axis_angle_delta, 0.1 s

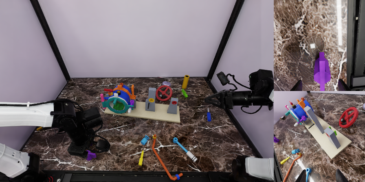R 262 -327 217, 45 77 -46, 67 -63 -39, 42. L 101 208 65, 0 -2 -100, -99 13 0, 54. Camera -173 -25 634, 76 3 -65, 2 -100 -2

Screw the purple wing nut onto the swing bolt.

right gripper: 4.2
left position: -0.1 0.2 -1.6; rotation: 0.88 0.27 -0.39 1.0; gripper: 5.4
